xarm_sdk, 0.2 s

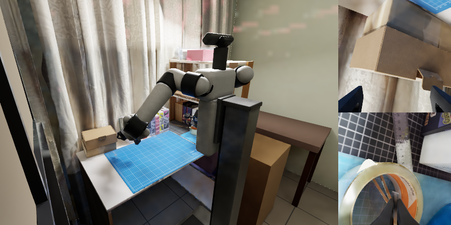R 410 -369 78, 52 -38 -76, 18 -83 53, 3. L 516 260 160, 79 24 -57, -42 88 -21, 61. Camera -440 664 679, 71 -62 -34, -66 -76 0
right.set_servo_cartesian([410.0, -368.8, 78.0, 145.1, -21.5, 26.6])
right.set_gripper_position(29)
left.set_servo_cartesian([516.3, 259.8, 160.1, -160.0, 52.9, -138.5])
left.set_gripper_position(575)

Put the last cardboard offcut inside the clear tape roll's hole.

right.set_servo_cartesian([413.1, -371.7, 67.0, 145.1, -21.7, 26.5])
right.set_gripper_position(2)
left.set_servo_cartesian([516.3, 259.9, 160.1, -160.0, 52.9, -138.5])
